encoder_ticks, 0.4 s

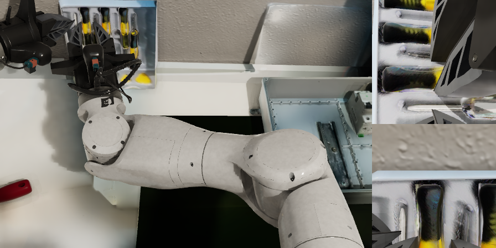R joints -23 -83 -17 -66 73 -26 -58, 635 80 175, 98 17 4, 17 -99 -1, 21. L joints 54 -63 -69 -73 38 -29 -37, 644 116 187, 66 -67 -33, -36 10 -93, 0. Camera -5 -7 922, 50 -10 -86, -5 -99 9
1785,1103,1858,1295,2878,1756,1386,21,2662,1327,1258,1216,2479,1718,1622,0

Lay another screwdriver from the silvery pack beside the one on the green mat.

1783,1095,1863,1309,2887,1761,1396,0,2655,1327,1256,1229,2479,1709,1624,0
